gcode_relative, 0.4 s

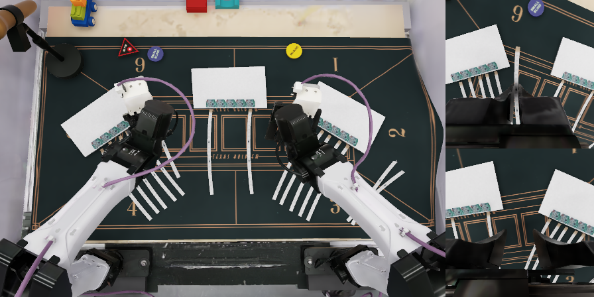R 367 -163 60, 66 -8 -74, -17 -99 -4, 65. L 374 192 73, 63 19 -75, 33 -94 4, 8. Camera 209 17 813, 12 -1 -99, -1 -100 1

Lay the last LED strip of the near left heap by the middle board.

T1 G91 G1 X-2.9 Y-47.8 Z4.2 A-0.4 B0.7 C-3.5 S65.2
T2 G91 G1 X-2.7 Y-45.3 Z-3.5 A0.0 B0.3 C-5.5 S0.6
